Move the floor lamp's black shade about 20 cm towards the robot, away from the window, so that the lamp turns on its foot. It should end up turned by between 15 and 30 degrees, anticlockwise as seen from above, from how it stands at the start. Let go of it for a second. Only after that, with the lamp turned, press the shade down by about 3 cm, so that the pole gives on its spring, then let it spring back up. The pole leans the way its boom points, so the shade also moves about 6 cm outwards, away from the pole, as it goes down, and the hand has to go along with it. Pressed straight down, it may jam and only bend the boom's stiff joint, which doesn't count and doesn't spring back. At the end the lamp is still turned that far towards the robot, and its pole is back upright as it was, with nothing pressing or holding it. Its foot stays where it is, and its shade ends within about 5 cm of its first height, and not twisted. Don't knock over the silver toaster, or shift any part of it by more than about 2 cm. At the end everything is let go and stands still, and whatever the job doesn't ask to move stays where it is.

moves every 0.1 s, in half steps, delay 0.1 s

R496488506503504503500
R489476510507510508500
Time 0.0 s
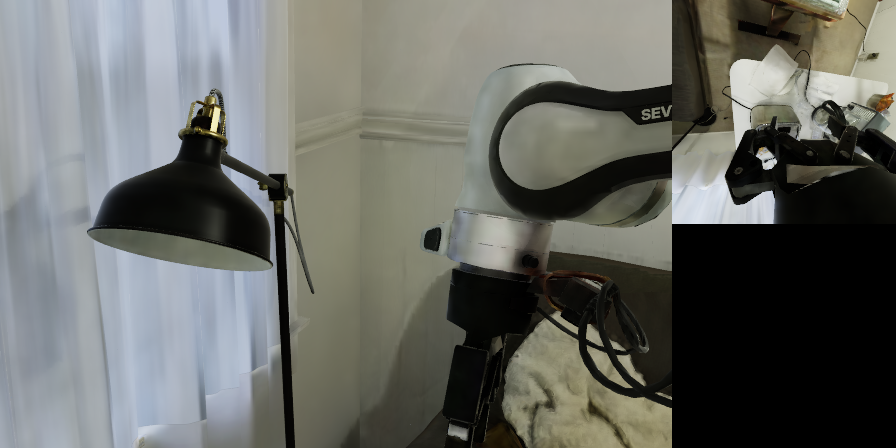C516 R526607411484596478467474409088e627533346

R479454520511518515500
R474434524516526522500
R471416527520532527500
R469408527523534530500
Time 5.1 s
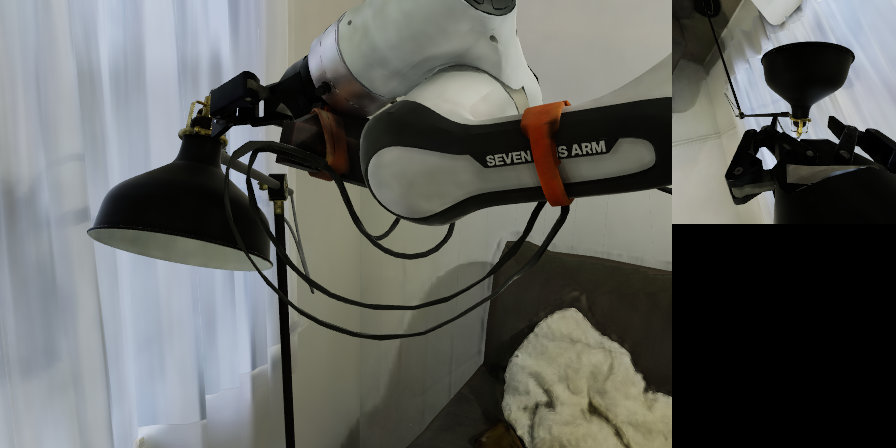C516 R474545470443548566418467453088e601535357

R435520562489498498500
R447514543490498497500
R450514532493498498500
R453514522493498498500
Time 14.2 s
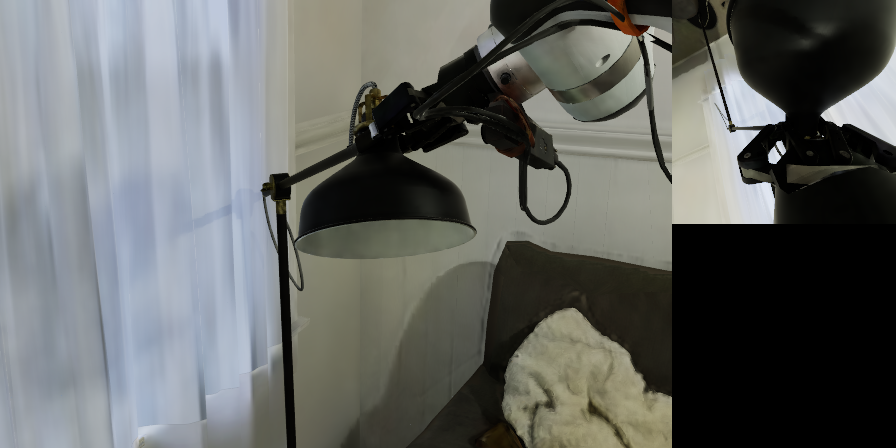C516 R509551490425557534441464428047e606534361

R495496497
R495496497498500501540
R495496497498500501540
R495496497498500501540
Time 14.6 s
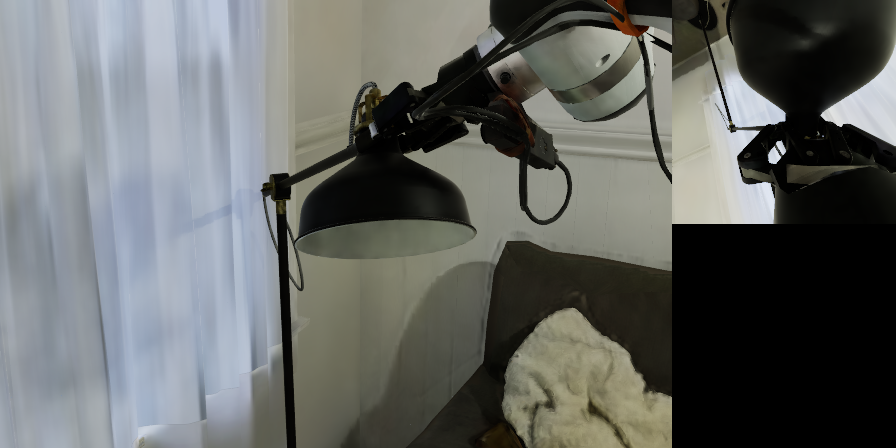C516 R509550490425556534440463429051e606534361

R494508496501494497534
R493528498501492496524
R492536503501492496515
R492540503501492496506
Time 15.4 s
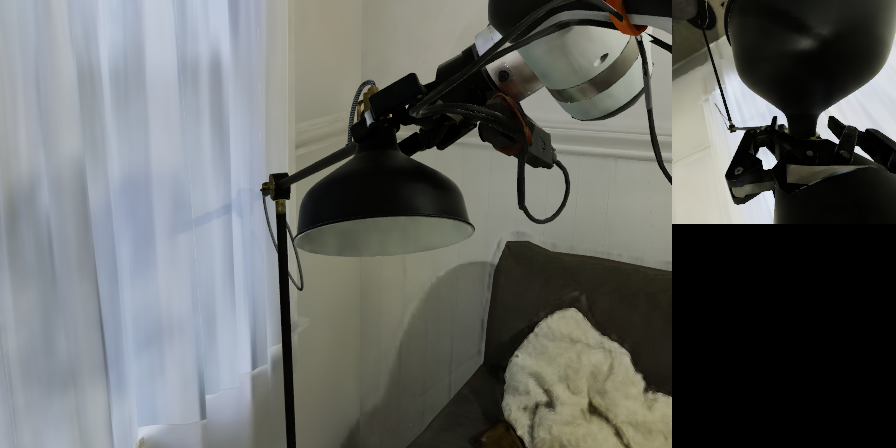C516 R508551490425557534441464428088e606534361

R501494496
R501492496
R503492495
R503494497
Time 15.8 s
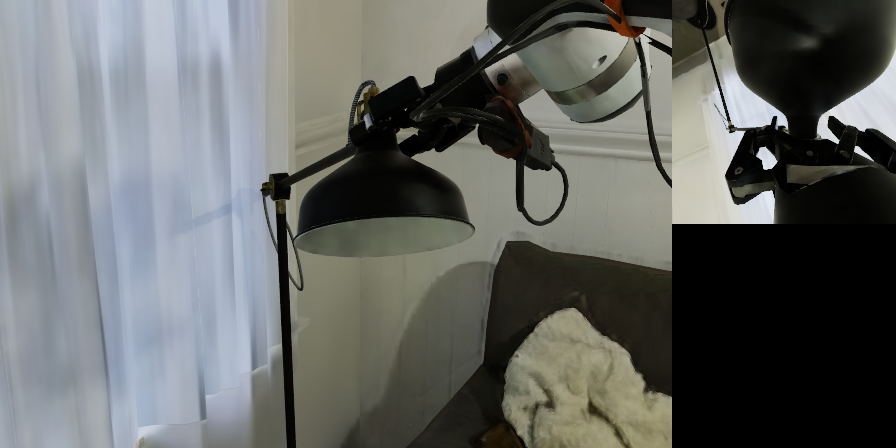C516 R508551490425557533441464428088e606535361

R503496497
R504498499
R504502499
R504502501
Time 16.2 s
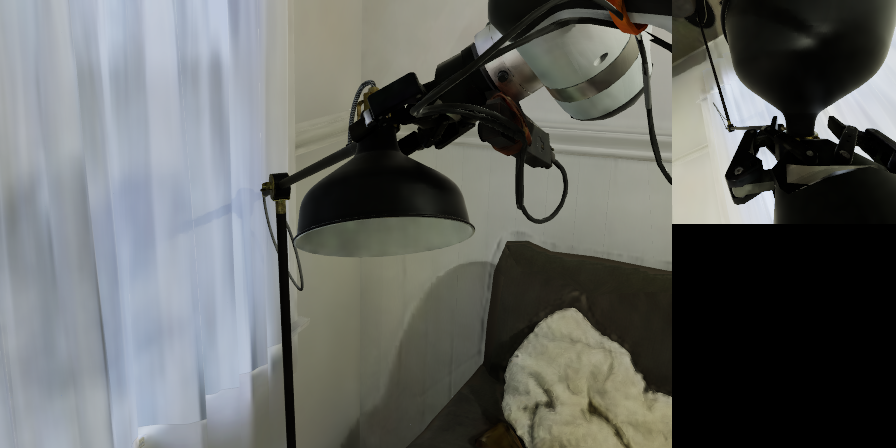C516 R508550490424556534441464428088e606534361

R504504501
hold
hold
hold
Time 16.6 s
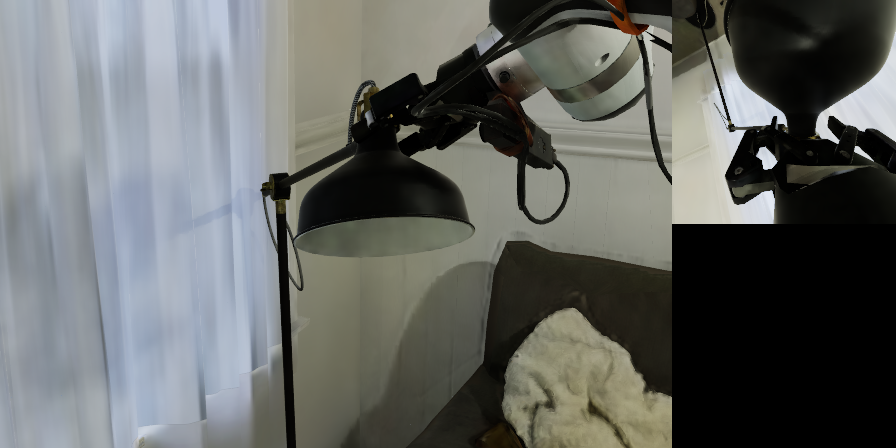C516 R509550490424556534441464428088e606534361

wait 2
R503506495497500497500
R506512492496498495500
R511520488496498493500
R514524487495500491500
R518526477497500492500
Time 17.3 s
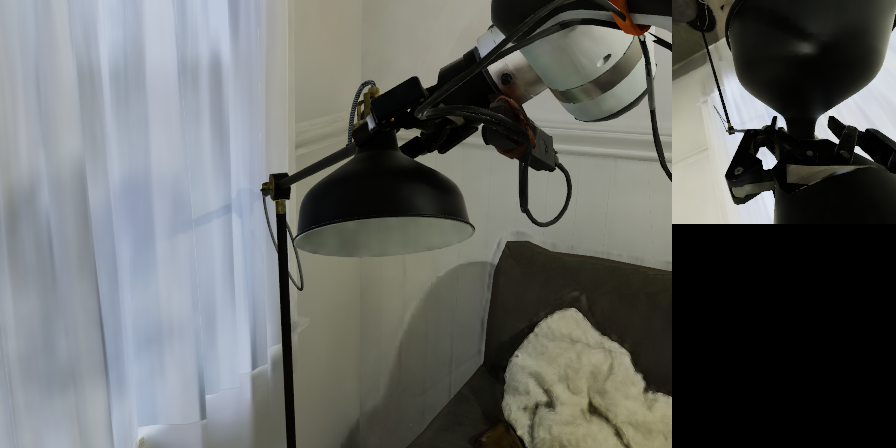C516 R509552489425557532441463428088e606534360

R518526466
R520528453503500495500
R519530443504500499500
R516524454
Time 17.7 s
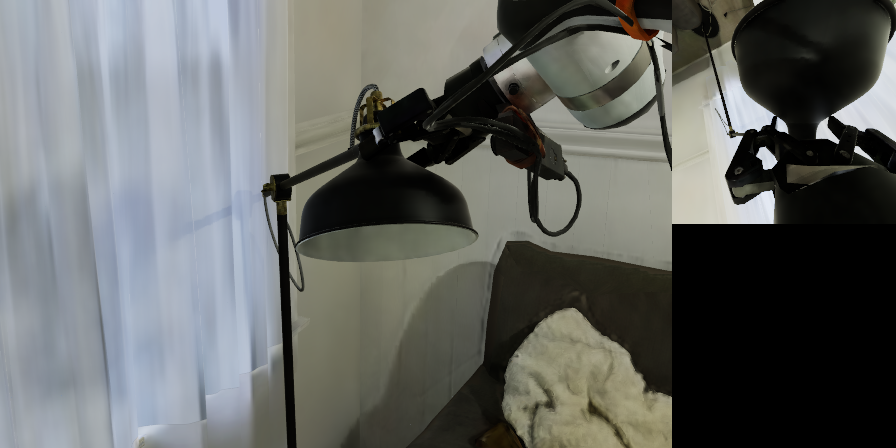C516 R511555485426559531441464428088e606533356

R515524457
R513522464504504501500
R510520467506504500500
R506516475504504501500
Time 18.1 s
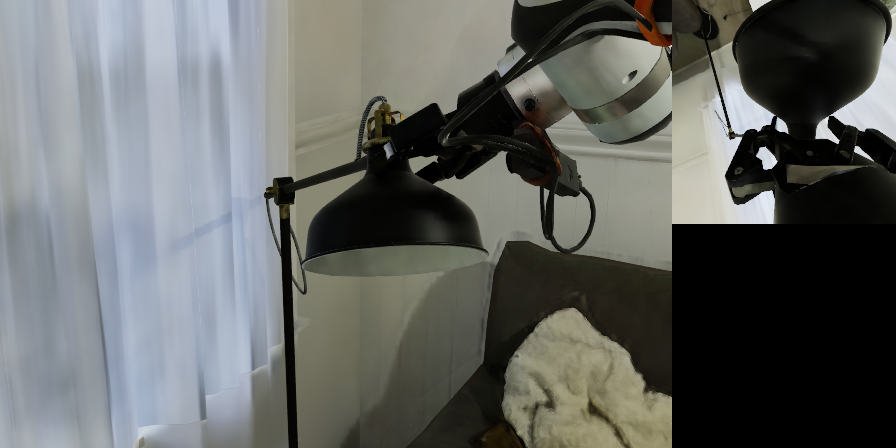C516 R513558478425559531442464427088e607533349

R506516479
R504514482
R503512484504502499500
R501512485
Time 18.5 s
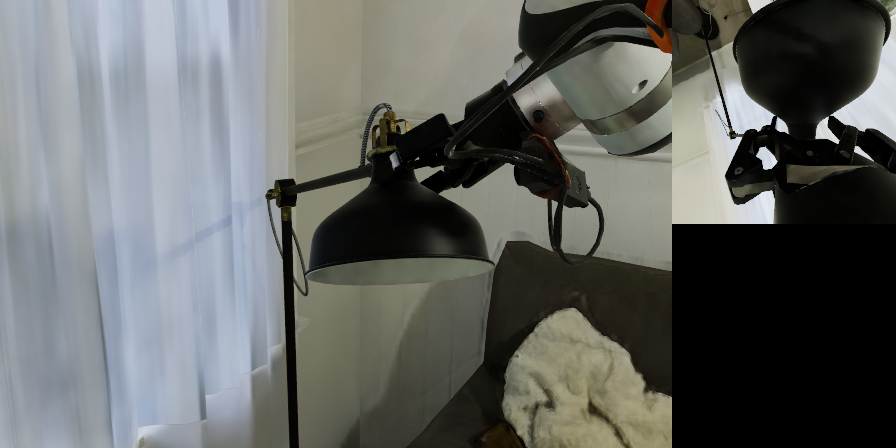C516 R515560475425558532441465427088e608532344

R501512485
R501512483
R498510488
R497508492
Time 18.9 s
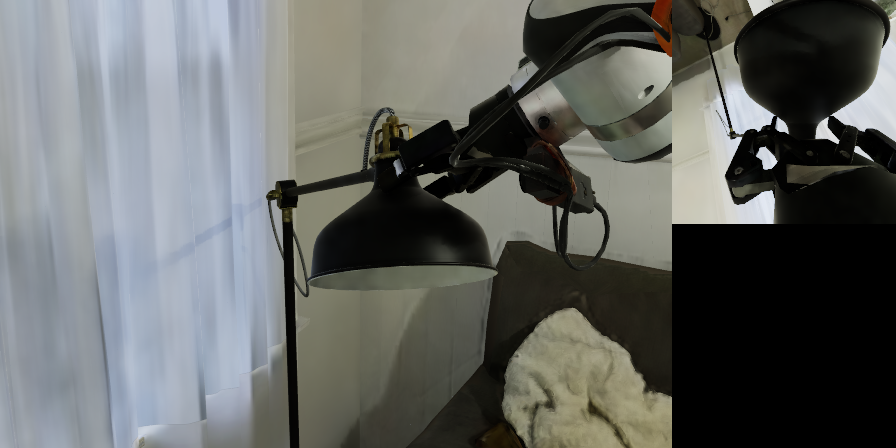C516 R515561473426558532441466427088e608532342

R495506497
R494504500
R494504502
R494504500
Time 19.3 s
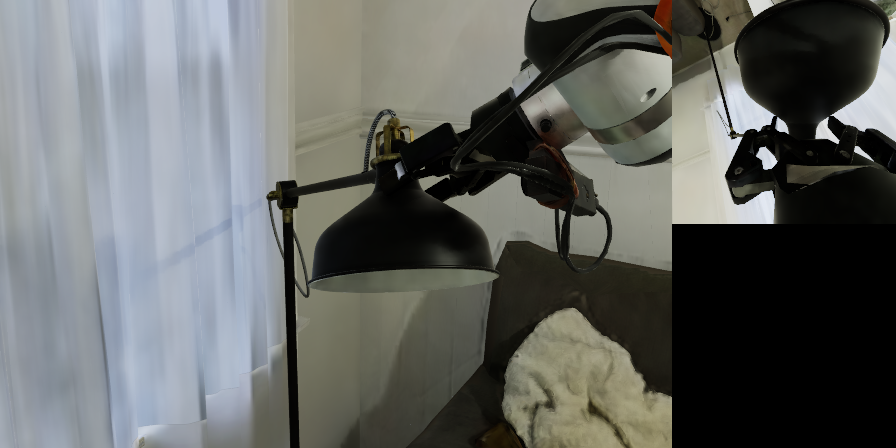C516 R516561472426558533441466427088e608532340

R496504499
R496504499
R497504499
R498504501
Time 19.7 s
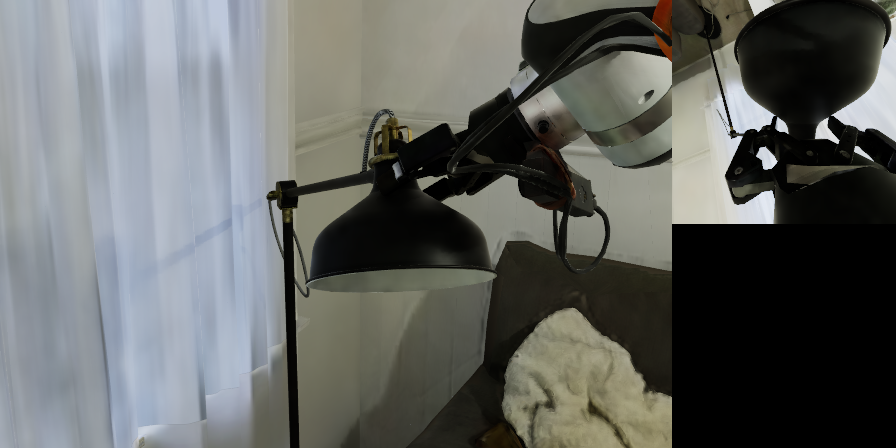C516 R515561472426558534441467427088e608532341

R500504500
R500504500
R500504500
R500504500
R500504500
R500504500
R501504502
R496498514
R494490525
R489482544496500499500
R484474560
R480468572493500498500
R478464579493500498500
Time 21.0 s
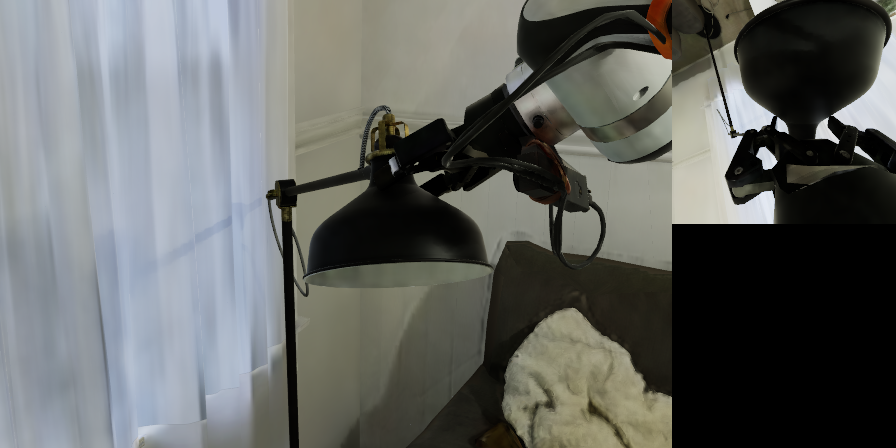C516 R514560475426558534440466427088e608532344

R476464580493498498500
R477464582493498498500
R487456568493498498500
R498448556
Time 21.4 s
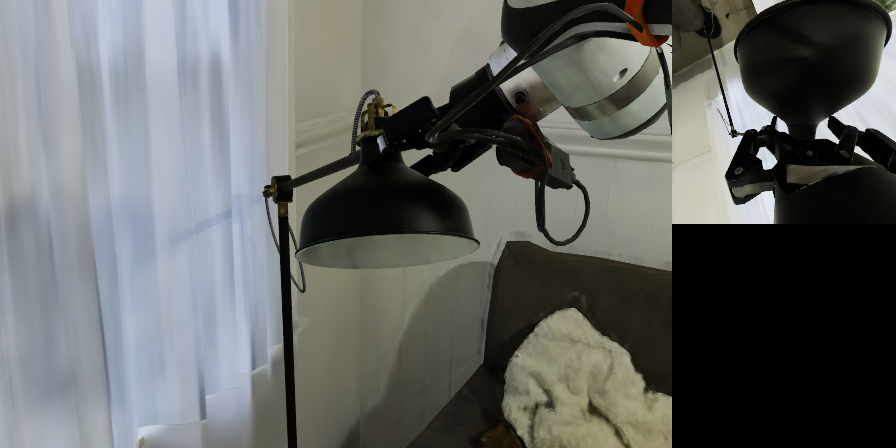C516 R512556483426559533440465429088e607533353

R519434538
R537420523
R564402508
R580392494
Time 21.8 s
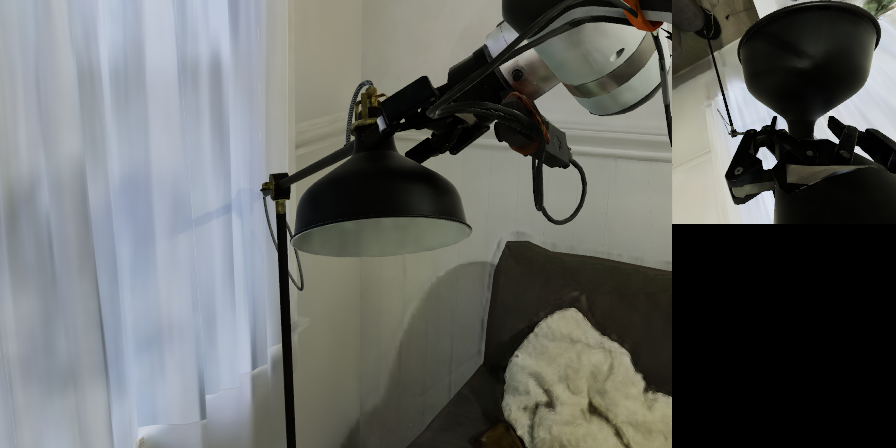C516 R513550486426560531440463429088e607534358

R583400484
R578410480
R559428480
R543444483
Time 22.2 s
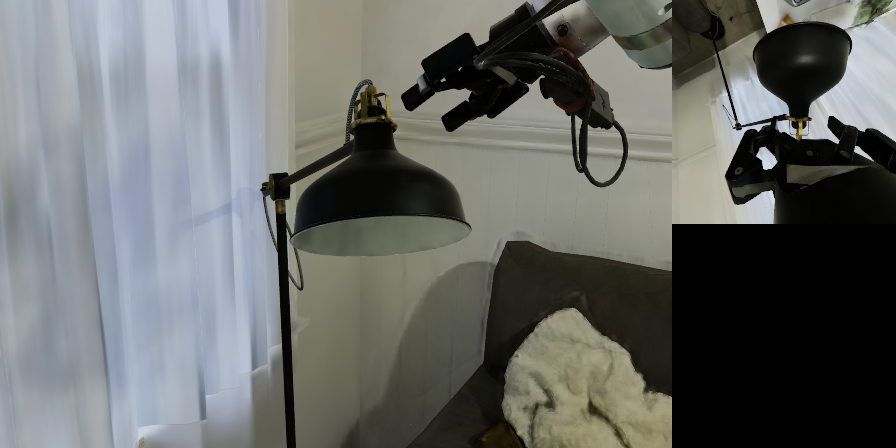C516 R524540485427561531440464429088e609533355

R528458490
R521464495
R515468499
R513470500
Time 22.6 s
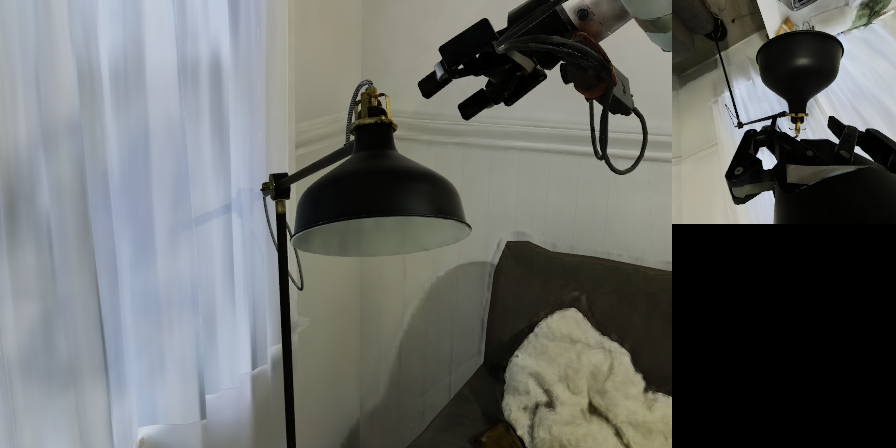C516 R527537483427561531440464429088e609533353

R511470501
R511470501
R511470501
R511470501
R509472501
R504480501
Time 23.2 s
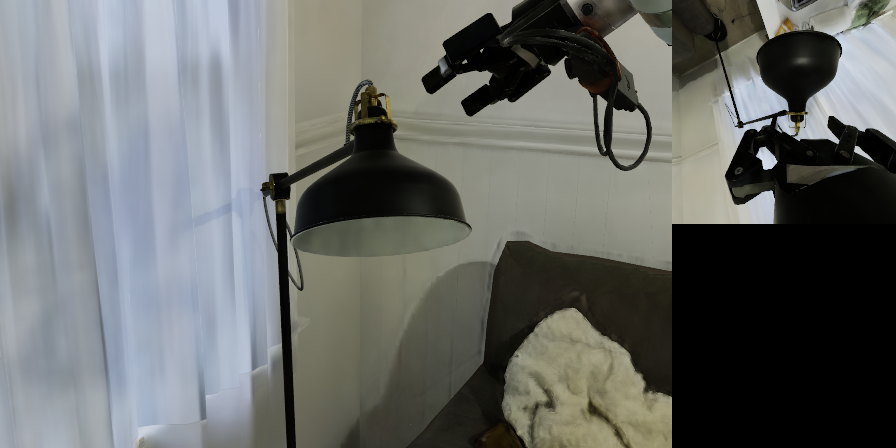C516 R528535483427561531440464429088e609533353

R501490502
R496498501
R495504504
R495504504
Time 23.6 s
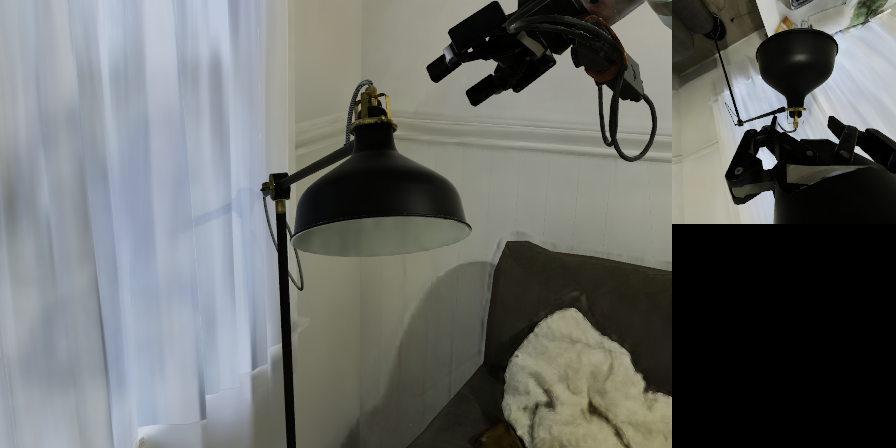C516 R529533482427560531440464429088e610533353

R495504504
R497502503
hold
hold
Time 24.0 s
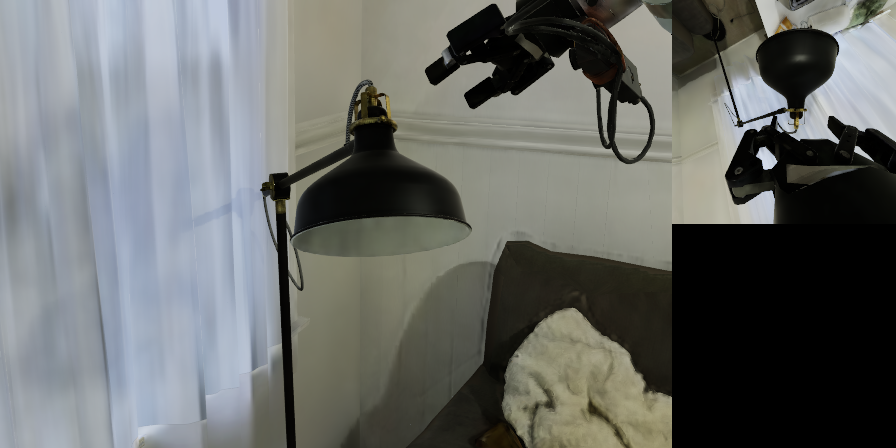C516 R529533483427560531440463429088e609533353

hold
hold
hold
hold
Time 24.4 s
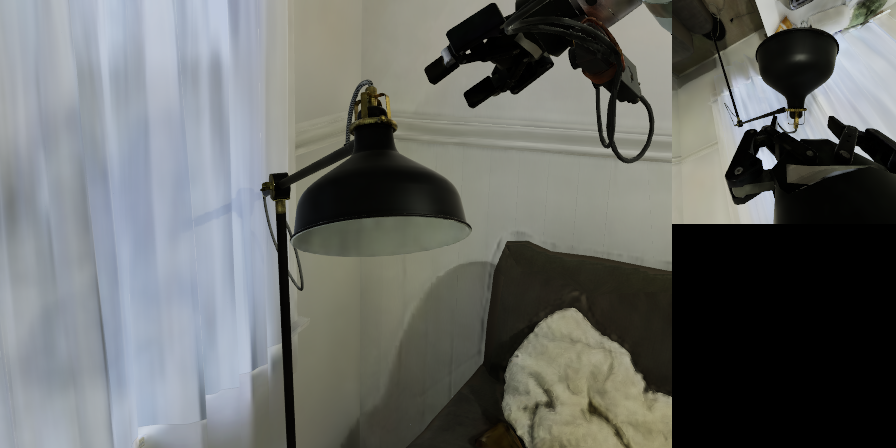C516 R528533483426560531440463429088e609533354

hold
hold
hold
hold
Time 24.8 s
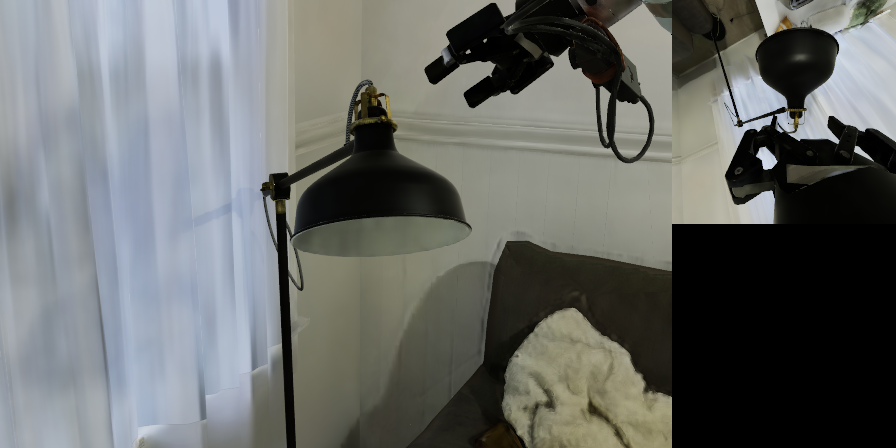C516 R528533483426560531440463429088e609533354

hold
hold
hold
hold
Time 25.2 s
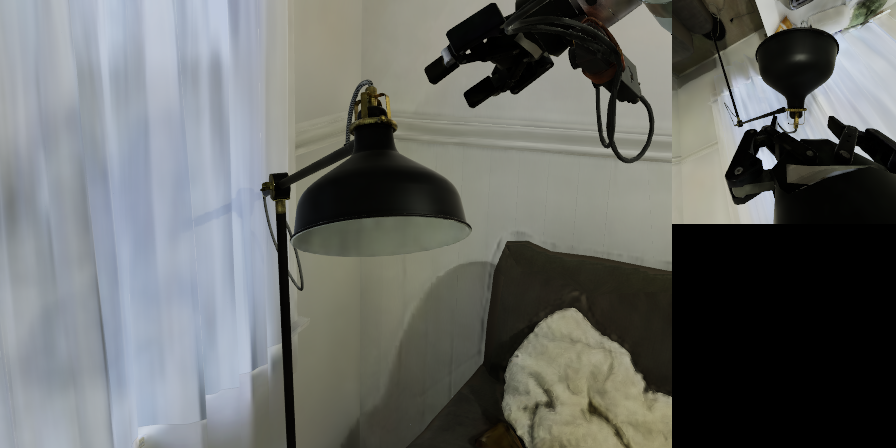C516 R528533483426560531440463429088e609533354

done
